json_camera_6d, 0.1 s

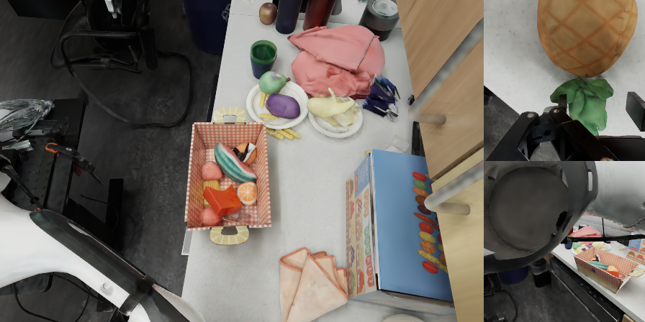R -62 436 560, 10 43 89, 63 67 -40, 64. Camera 749, 2 -46 -89
{"arm": {"position": [-0.062, 0.436, 0.560], "rotation": [0.769, -0.605, 0.206, 0.631, 0.667, -0.395], "gripper": 0.064}}

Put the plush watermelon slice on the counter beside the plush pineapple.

{"arm": {"position": [-0.059, 0.436, 0.559], "rotation": [0.769, -0.603, 0.210, 0.631, 0.666, -0.398], "gripper": 0.064}}
